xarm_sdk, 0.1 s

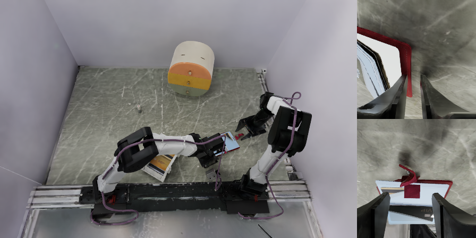R 272 -332 36, -7 21 -97, -92 -38 -2, 49. L 190 -150 16, 13 -37 -92, -31 86 -40, 13. Camera -175 35 938, 51 -5 -86, -3 -100 4
right.set_servo_cartesian([272.3, -332.1, 35.9, -178.7, 12.9, -67.3])
right.set_gripper_position(455)
left.set_servo_cartesian([190.3, -150.3, 15.7, -156.6, -0.2, -160.4])
left.set_gripper_position(122)

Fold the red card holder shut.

right.set_servo_cartesian([267.9, -324.6, 28.9, -179.7, 12.6, -70.9])
right.set_gripper_position(464)
left.set_servo_cartesian([191.2, -150.8, 16.5, -156.3, 0.0, -160.2])
left.set_gripper_position(133)
